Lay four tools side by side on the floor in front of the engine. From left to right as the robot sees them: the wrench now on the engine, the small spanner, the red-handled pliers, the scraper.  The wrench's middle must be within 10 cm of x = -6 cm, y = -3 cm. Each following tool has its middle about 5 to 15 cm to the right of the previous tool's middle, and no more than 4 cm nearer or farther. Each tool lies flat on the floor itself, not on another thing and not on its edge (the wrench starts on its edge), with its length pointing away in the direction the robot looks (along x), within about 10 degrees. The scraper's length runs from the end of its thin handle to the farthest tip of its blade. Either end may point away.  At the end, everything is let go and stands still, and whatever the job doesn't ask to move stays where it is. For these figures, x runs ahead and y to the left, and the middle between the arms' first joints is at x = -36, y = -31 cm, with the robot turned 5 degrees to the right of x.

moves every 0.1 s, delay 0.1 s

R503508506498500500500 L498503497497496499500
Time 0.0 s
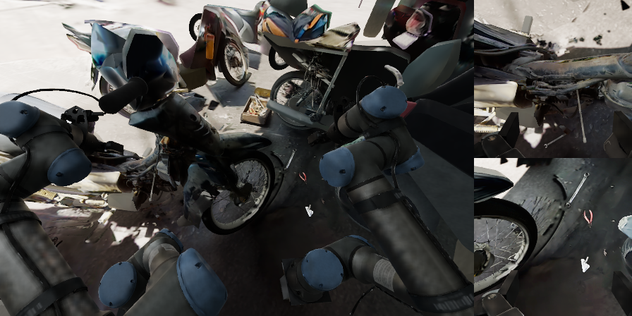C548 R583625378499588547600499503087 L385624367496587550600501506088

R506517512497500500500 L496507493494492498500
R512535524493500500500 L493514487487484495500
R516547531491499500500 L491518482483479493500
R520557539488499499500 L489522478479474491495
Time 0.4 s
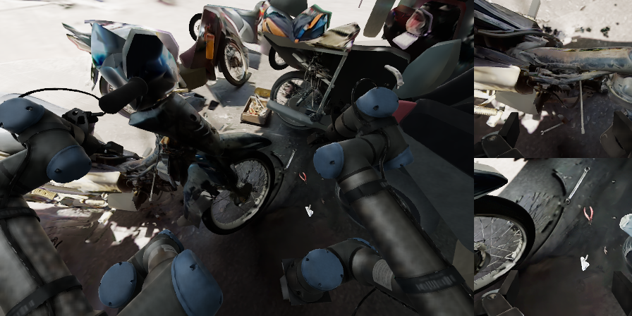C548 R586635385499591541600499503087 L383629362494593536597498522088

R521559540488499499500 L489524477478473491495
R521561542488499499500 L490525477478472491493
R521559542489499500500 L491525478478471491500
R521559542490499500500 L493524479479471490500
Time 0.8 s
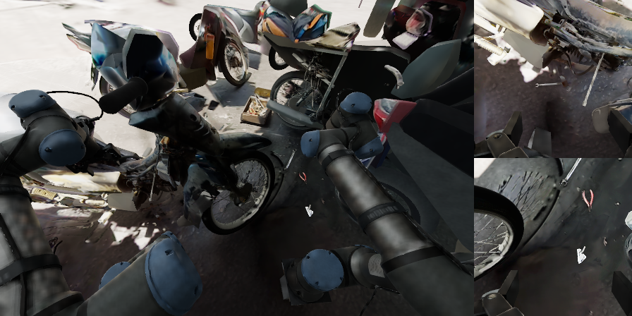C548 R593657400500596526600498505087 L379638354498600508583497556081

R521559542490499500500 L494524481479471490500
R521560542490499500500 L495524482479471490500
R521559542489499500500 L496524483479470490500
R521559542490499500500 L497523485480470490500
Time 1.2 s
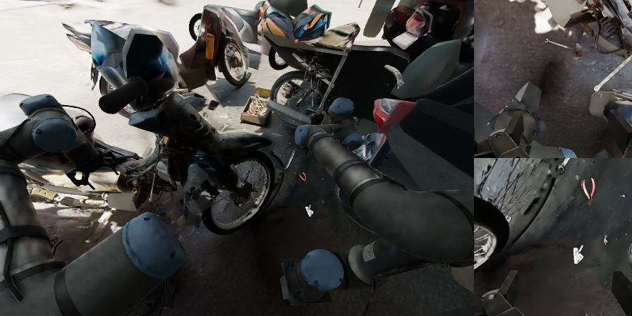C548 R601679416500599513600499506087 L378647347514598483557507582081

R521559543490499500500 L498523487481469491500
R520560542491498501500 L499523490481469491494
R521560542491498501500 L500523491481469491494
R521561541492498501500 L502523493481469491492
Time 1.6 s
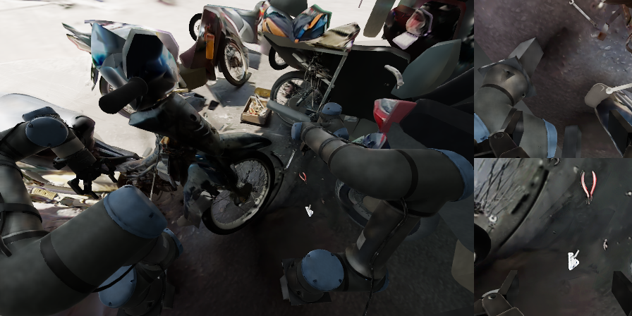C548 R608701431500600501600500508087 L378655342535589469523523594075

R521561541492499501500 L503523495482469492500
R520561541492499501500 L504523498482468492500
R520561541493499501500 L504522499481468492500
R520562541494498501500 L504522502481468492500
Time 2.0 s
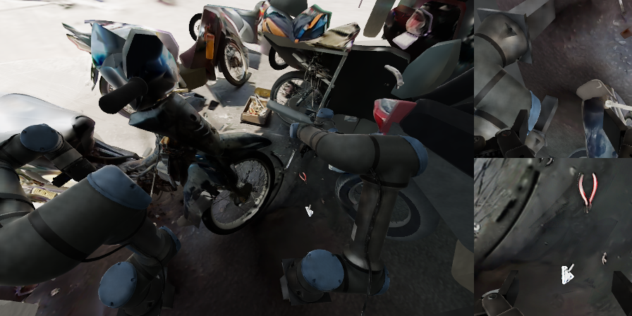C548 R615723447499600491600502510087 L379664341557576469489544589073

R521562540495498500500 L505522503481469492500
R520563539495498500500 L505522506481469492496
R520563539496498500500 L506521507480469491495
R520563538 L506521510479470490494
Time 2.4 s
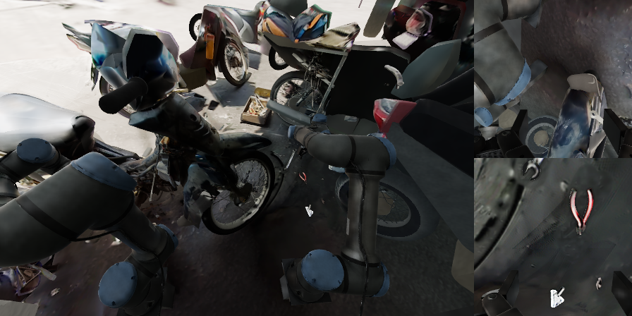C548 R622745462499599485599503512087 L381672343575562478464566566069

R521562538499498499500 L506522511479470489500
R518555532 L506522514479471488500
R515547528501498498500 L506522515480471487500
R511534519 L506521519481473484500
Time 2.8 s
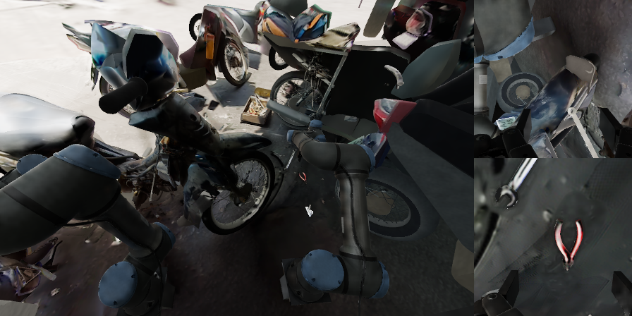C548 R628766474500599485599502514087 L383679348589546495458585530067

R508525514 L506521521482474483500
R504512506 L505518522486478483495
R502505502 L504516520489481485495
L502511516493486488493
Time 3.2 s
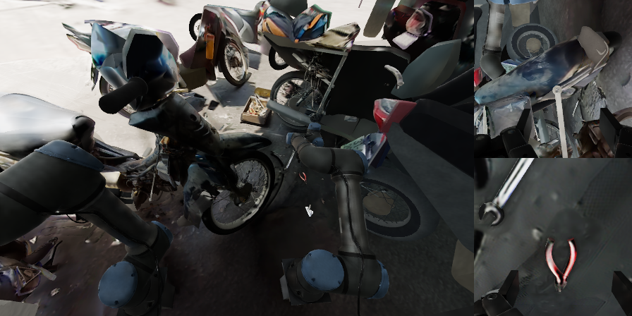C548 R629772478501599486599501514087 L385686355595527516472596503063

L502508513495490491500
L501504507498495496500
L500502503
hold
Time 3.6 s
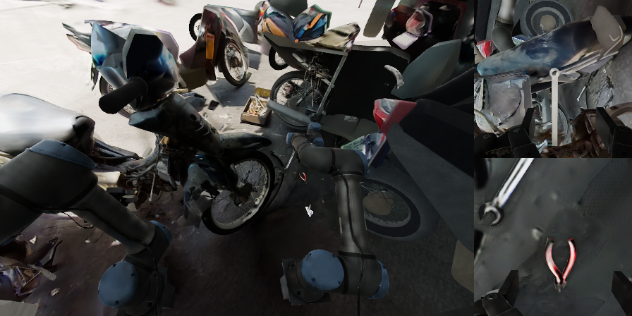C548 R630772478501599486599501514087 L385688359595521523480598496060

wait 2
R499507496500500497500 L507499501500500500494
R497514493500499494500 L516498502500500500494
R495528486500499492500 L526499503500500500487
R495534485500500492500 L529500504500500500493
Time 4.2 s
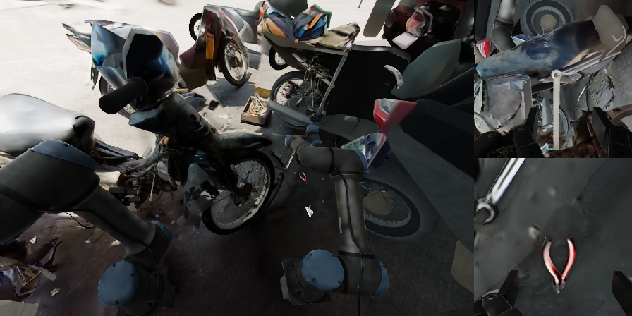C548 R629777475507599485599495515087 L390688359595521523480598496054

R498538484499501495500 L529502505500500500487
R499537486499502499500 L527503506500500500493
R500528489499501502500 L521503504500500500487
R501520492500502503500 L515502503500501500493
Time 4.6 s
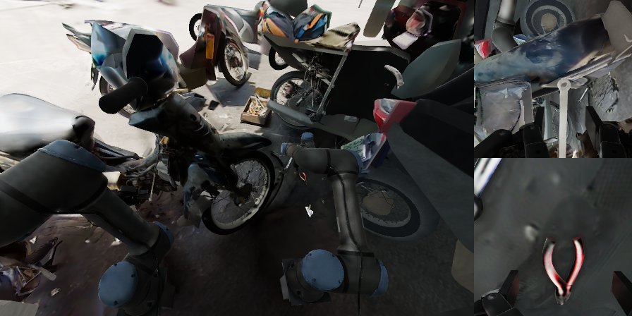C548 R629790470510598485599492514087 L400689361595520523480598496041

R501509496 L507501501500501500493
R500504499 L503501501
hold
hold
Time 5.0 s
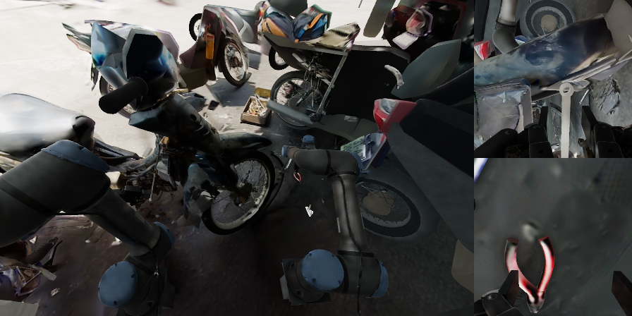C548 R629792469508598484599494513087 L401689362595521523480598497034

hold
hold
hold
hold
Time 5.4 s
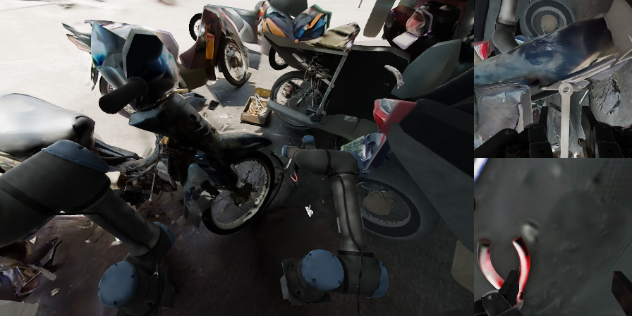C548 R629792469508598484599494513087 L401689362595521523480598497034

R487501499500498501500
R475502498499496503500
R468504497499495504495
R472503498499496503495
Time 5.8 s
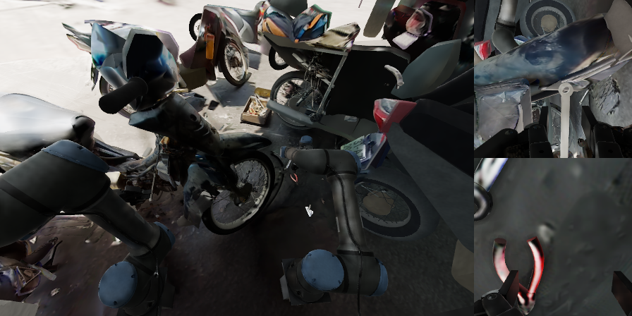C548 R622793469506598484599497517087 L401689362595521523480598497034

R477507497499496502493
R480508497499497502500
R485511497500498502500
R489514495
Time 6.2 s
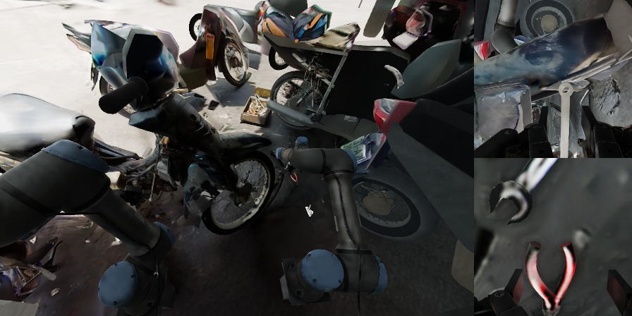C548 R615796468504599483598500520080 L401689362595521523480598497034

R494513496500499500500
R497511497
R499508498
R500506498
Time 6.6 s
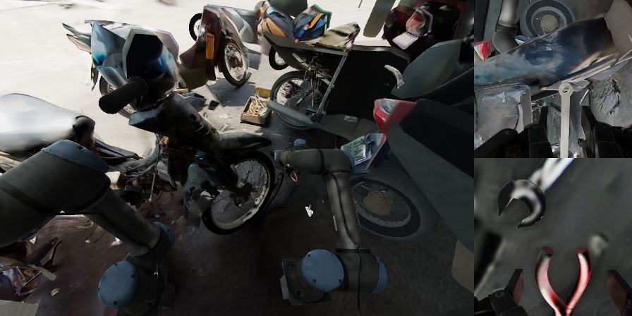C548 R613800466504599483598500521080 L401689362595521523480598497034

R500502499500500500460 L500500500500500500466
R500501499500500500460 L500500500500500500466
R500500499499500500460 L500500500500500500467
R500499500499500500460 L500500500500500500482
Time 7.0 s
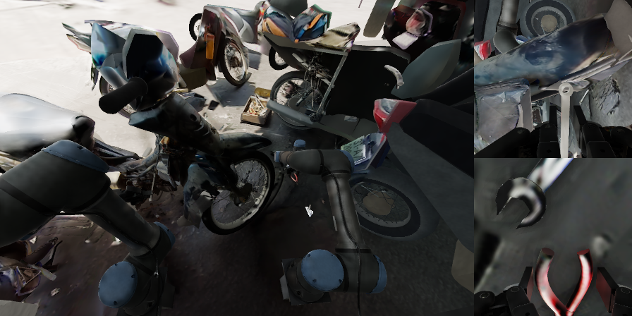C548 R613800466504599483598500521057 L401689362595520523480598497008

R501498500500500500460 L500500500500500500493
R500498500500500500460 L500500500500500500493
R500494501500500500460 L500500500500500500493
R500489502
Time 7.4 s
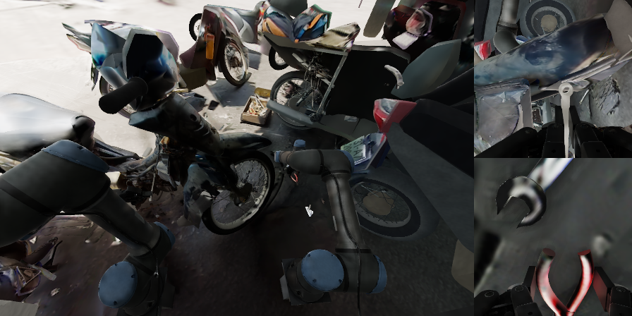C548 R613800466504598482598500521057 L401689362595520523480598497008

R500478505
R499469506
R499476504
R499489502
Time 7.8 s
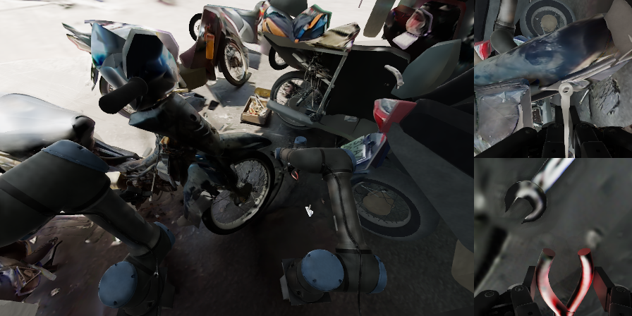C548 R613792468504598483598500521057 L401689362595520523480598497008

hold
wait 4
R498493492501496502490 L501500495
R496486484502493504490 L502500490
R490475466503487507490 L502500485
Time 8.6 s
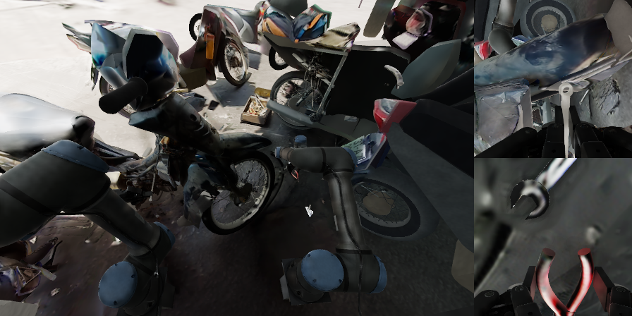C548 R612790465502599484597502525057 L402689360595520523480598496008

R487468456504483509490 L502499485
R481464444504479510490 L502499480
R479465440505478509490 L503499474
R475468437505478508490 L504505457502503505493
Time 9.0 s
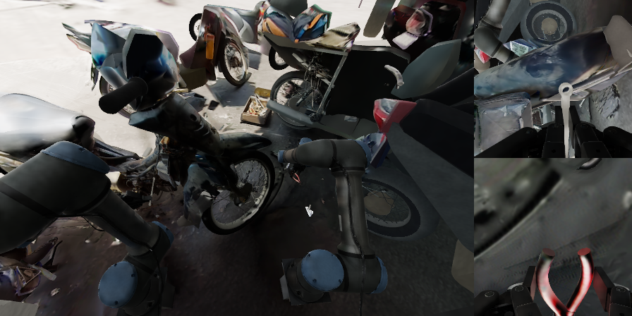C548 R606778446494599488587511547057 L403689353595520522480598496008

R472471437506478507490 L504510444503507509493
R468475438506478507490 L502523440509514517493
R467477437506478506490 L499530444514519521493
R464481437505478506490 L497537456521522521493
